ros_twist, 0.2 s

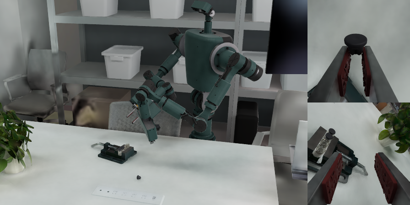R 472 111 166, 83 36 -42, 56 -48 68, 32. L 415 245 96, -25 -26 -93, 0 96 -27, 11. Camera 947 1738 870, -32 -88 -34, -94 34 0

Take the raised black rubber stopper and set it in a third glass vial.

right_twist: {linear: {x: -0.006, y: 0.033, z: -0.001}, angular: {x: 0.08, y: -0.01, z: 0.17}}
right_gripper: {position: 0.031}
left_twist: {linear: {x: 0.050, y: -0.015, z: 0.014}, angular: {x: -0.24, y: 0.17, z: 0.21}}
left_gripper: {position: 0.004}
